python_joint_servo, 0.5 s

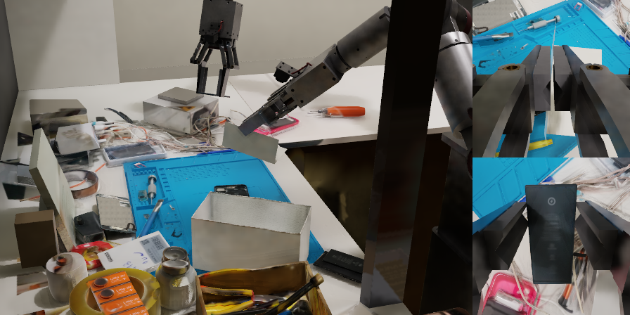R joints 21 34 -29 -85 110 58 -13, 457 -359 132, 22 26 -94, 78 -62 1, 38. L joints 36 105 -40 -92 -9 90 -48, 457 -23 177, 56 -50 -66, -57 -81 12, 2. Camera 717 917 561, -22 -88 -42, -97 24 0
right.servo_j([0.370, 0.599, -0.502, -1.480, 1.922, 1.012, -0.221])
right.gripper.move(0.038)
left.servo_j([0.624, 1.825, -0.691, -1.605, -0.159, 1.567, -0.830])
left.gripper.move(0.002)

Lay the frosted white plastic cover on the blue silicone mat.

right.gripper.move(0.032)
left.servo_j([0.564, 1.918, -0.472, -1.233, -0.180, 1.145, -0.834])
left.gripper.move(0.001)
